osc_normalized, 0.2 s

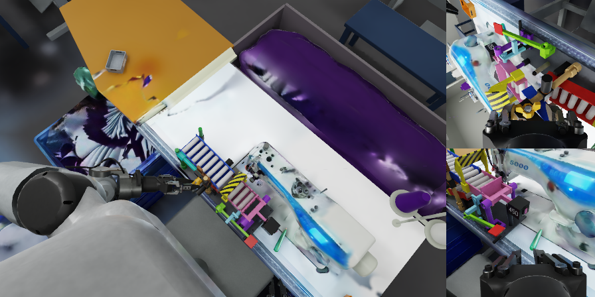R 203 -197 123, 55 51 -66, 68 -74 0, 23. L 218 190 155, 72 -53 -45, 1 65 -76, 55. Camera 137 -34 1086, 24 25 -94, 73 -69 0

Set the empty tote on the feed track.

[0.000, 0.000, 0.000, 0.000, 0.000, 0.000, 0.48, -0.001, 0.002, 0.004, 0.000, 0.000, 0.000, -0.26]
